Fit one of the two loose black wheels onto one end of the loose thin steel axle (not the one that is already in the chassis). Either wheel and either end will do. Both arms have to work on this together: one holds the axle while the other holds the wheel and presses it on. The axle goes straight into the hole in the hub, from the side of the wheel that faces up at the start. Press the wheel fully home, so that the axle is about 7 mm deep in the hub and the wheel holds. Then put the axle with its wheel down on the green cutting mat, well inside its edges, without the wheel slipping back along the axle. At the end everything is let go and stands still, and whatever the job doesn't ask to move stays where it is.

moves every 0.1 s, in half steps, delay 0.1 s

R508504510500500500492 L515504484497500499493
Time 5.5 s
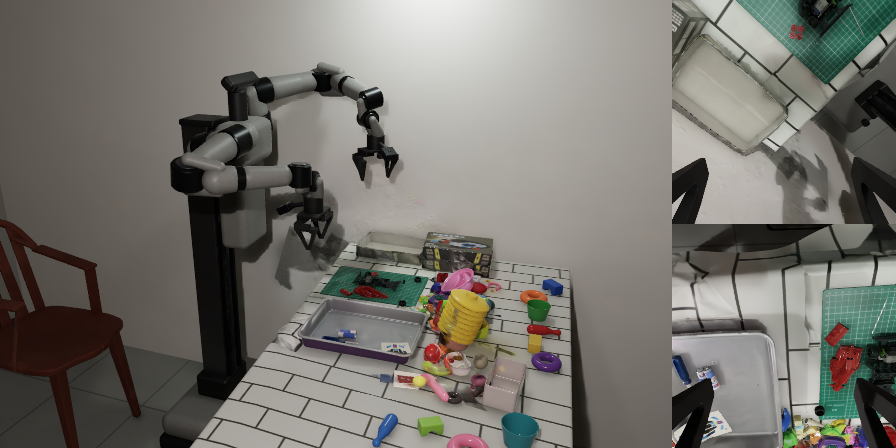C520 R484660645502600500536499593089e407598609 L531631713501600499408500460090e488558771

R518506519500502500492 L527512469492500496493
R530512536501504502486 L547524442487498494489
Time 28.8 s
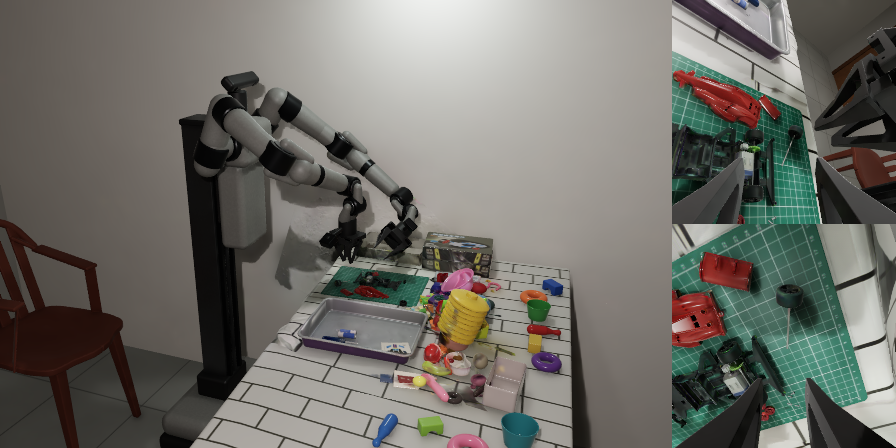C520 R508688679501600500425500566027e460593637 L534685686437531429432434531044e502612756

R496488495
R499494496
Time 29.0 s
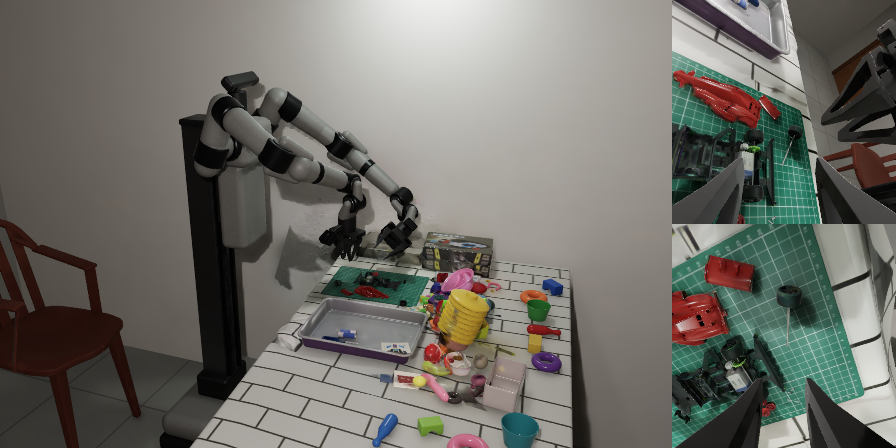C520 R508687679501600500425500566027e460592637 L534685686437531429432434531044e502612756

R497498497
R495500498
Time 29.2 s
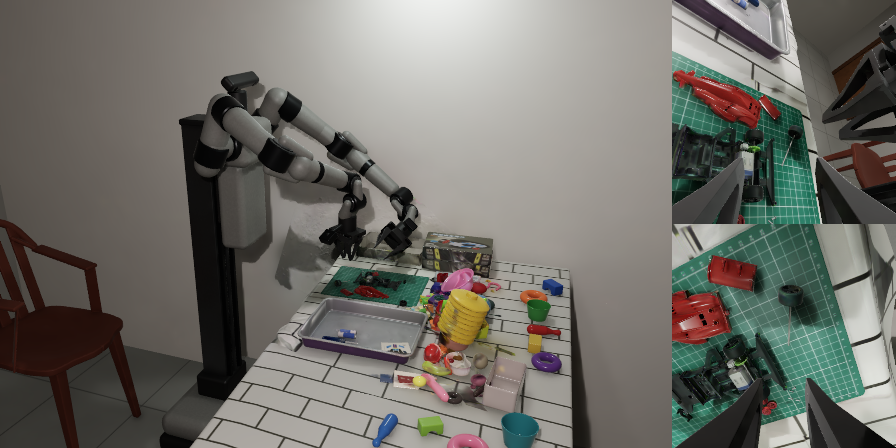C520 R508687679501600500425500566027e460592637 L534685686437531429432434531044e502612756

R497500497
hold
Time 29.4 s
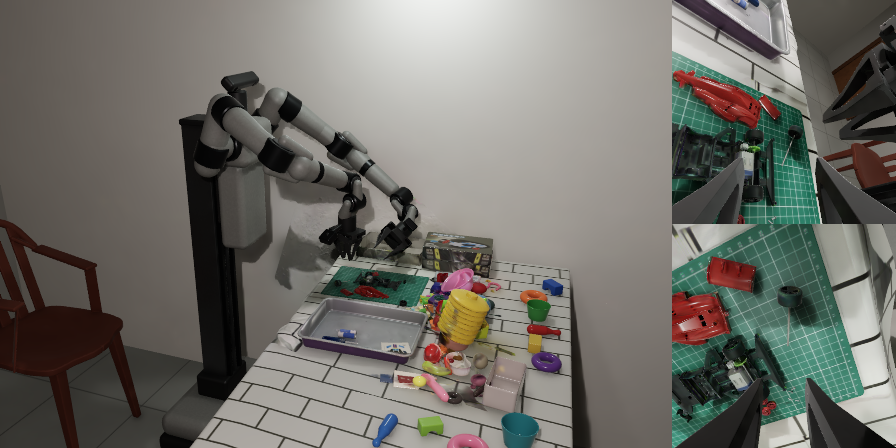C520 R508687679500600500425500566027e460592636 L534685686437531429432434531044e502612756

hold
hold
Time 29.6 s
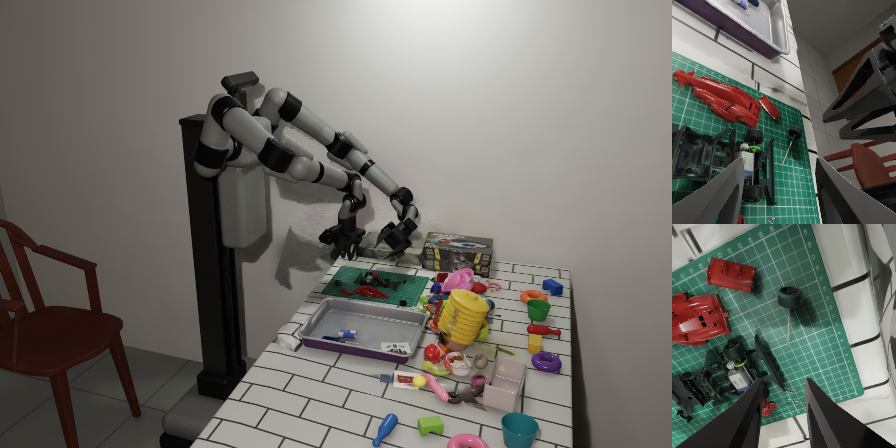C520 R508687679500600500425500566027e460592636 L534685686437531429432434531044e502612756

hold
hold
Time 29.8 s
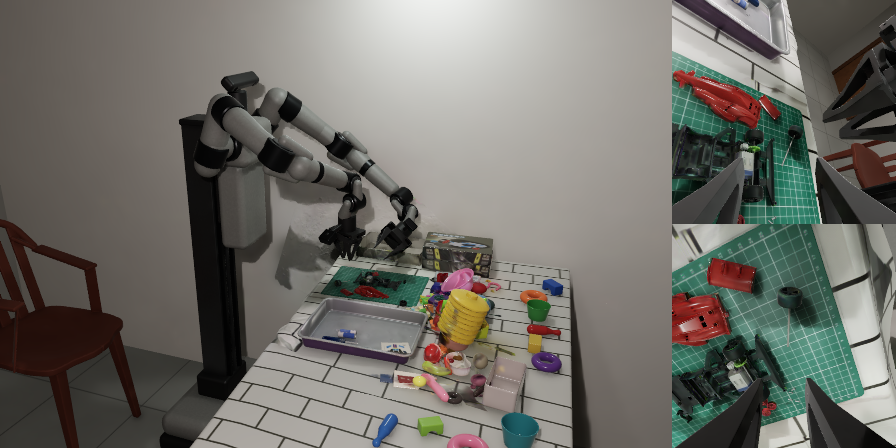C520 R508687679500600500425500566027e460592636 L534685686437531429432434531044e502612756

hold
hold
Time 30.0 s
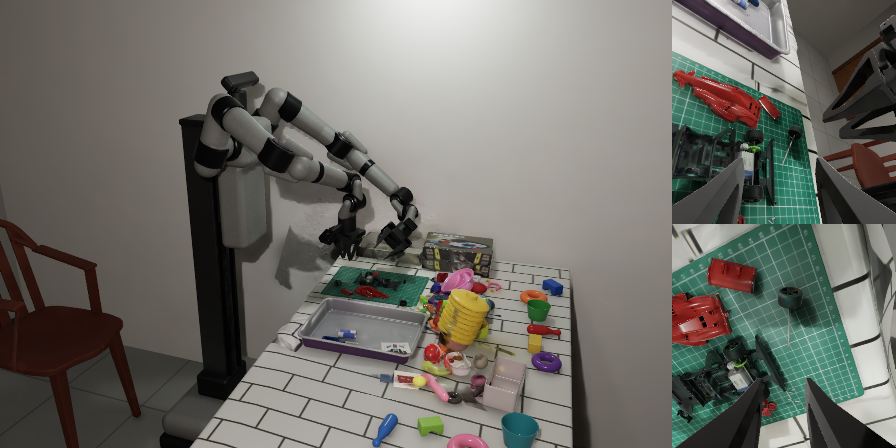C520 R508687679500600500425500566027e460592636 L534685686437531429432434531044e502612756

hold
hold
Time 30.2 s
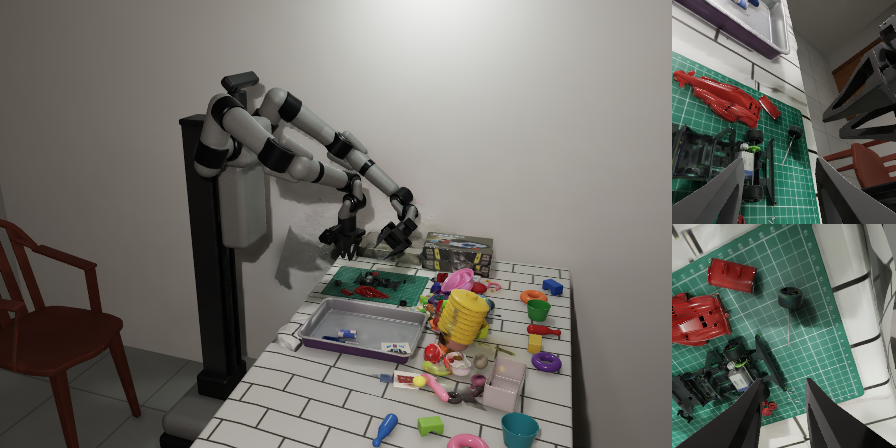C520 R508687679500600500425500566027e460592636 L534685686437531429432434531044e502612756

hold
hold
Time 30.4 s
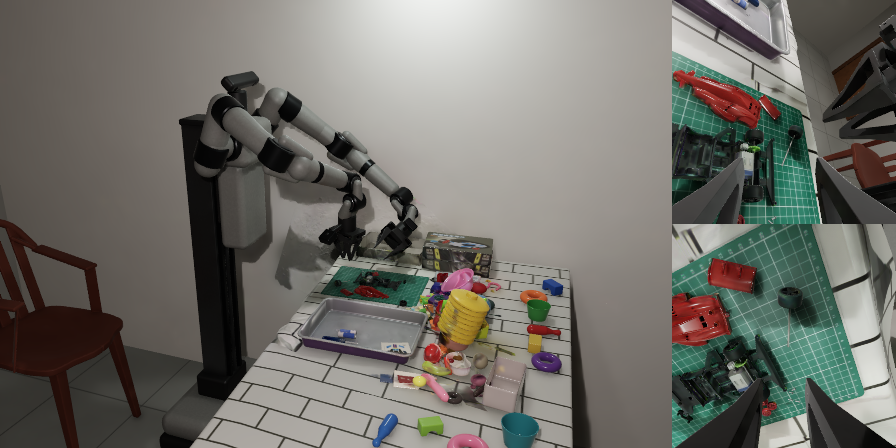C520 R508687679500600500425500566027e460592636 L534685686437531429432434531044e502612756

done
